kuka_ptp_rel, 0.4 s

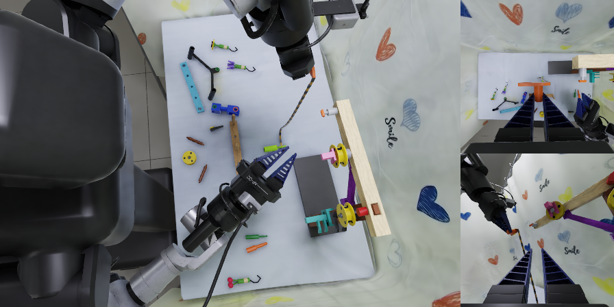R joints -1 -18 32 -109 -10 -26 -70, 404 -9 347, 72 47 50, 66 -69 -30, 22. L joints -115 67 -68 -100 96 94 23, 434 142 442, 41 2 -91, 4 -100 0, 18. Camera 254 -169 970, 3 27 -96, 99 -12 0

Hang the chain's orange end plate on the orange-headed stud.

R: PTP_REL {A1 -0.10, A2 -0.14, A3 0.15, A4 0.00, A5 -0.49, A6 -0.04, A7 -0.42}
R: GRIP(21.8)
L: PTP_REL {A1 -2.21, A2 -8.23, A3 -0.98, A4 3.33, A5 -0.94, A6 0.20, A7 -4.77}
L: GRIP(3.3)
